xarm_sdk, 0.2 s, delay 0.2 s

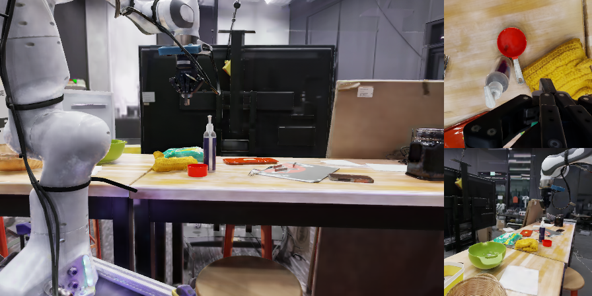R 481 -12 262, -1 0 -100, -19 98 0, 0. Camera -384 -580 233, 89 44 -13, 44 -90 1
arm.set_servo_cartesian([481.4, -12.0, 262.0, -180.0, -0.6, -169.0])
arm.set_gripper_position(4)

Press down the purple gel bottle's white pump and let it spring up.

arm.set_servo_cartesian([524.5, -54.4, 274.0, -179.8, -1.1, -168.6])
arm.set_gripper_position(3)
